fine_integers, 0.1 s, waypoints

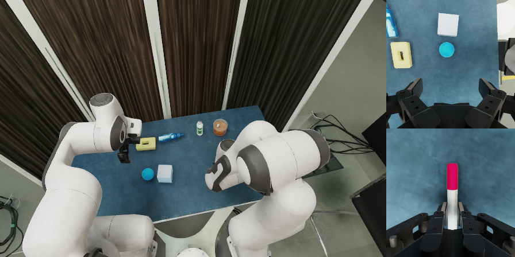R 295 -169 28, -1 -1 -100, -85 -53 1, 15. L 323 246 301, -2 -1 -100, -100 0 2, 85. Camera -140 -4 1143, 56 -3 -83, -6 -100 -1
29539,-16850,2811,27358,-15211,-56,1526,32267,24568,30071,22019,-22102,-55,8496

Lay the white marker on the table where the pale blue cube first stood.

29986,-16377,2526,27424,-15342,24,41,32263,24571,30068,22019,-22099,-56,8500
